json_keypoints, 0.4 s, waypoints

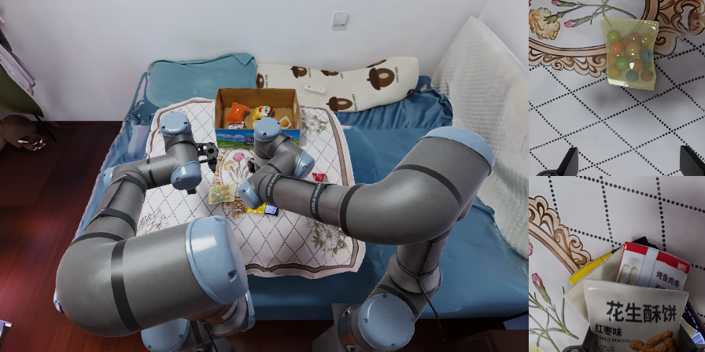R 478 19 64, 4 3 -100, -65 -76 -5, 66. L 460 267 127, 9 7 -99, -98 -17 -10, 87. Camera -102 20 988, 56 0 -83, -2 -100 -1
{"right": {"points": [473.3, 14.8, 184.3, 505.7, 51.6, 66.6, 450.1, -13.9, 62.3]}, "left": {"points": [449.8, 257.8, 245.9, 407.9, 257.7, 121.4, 512.9, 275.8, 132.1]}}

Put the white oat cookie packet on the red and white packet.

{"right": {"points": [473.3, 14.0, 174.3, 505.5, 50.5, 56.6, 450.2, -14.4, 52.3]}, "left": {"points": [449.8, 257.7, 245.9, 407.7, 257.6, 121.4, 513.0, 275.8, 132.1]}}
